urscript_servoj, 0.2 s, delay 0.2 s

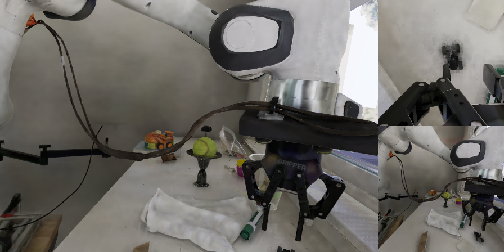R joints -9 19 -22 -101 9 119 -82, 560 -308 51, 0 0 -100, -74 67 0, 44. Camera 317 -586 240, 28 95 -14, 96 -27 8
servoj([-0.1550, 0.3291, -0.3911, -1.7670, 0.1538, 2.0793, -1.4249])
rq_move(128)

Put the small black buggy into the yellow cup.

servoj([-0.1765, 0.3448, -0.3784, -1.7856, 0.1558, 2.1443, -1.5727])
rq_move(127)
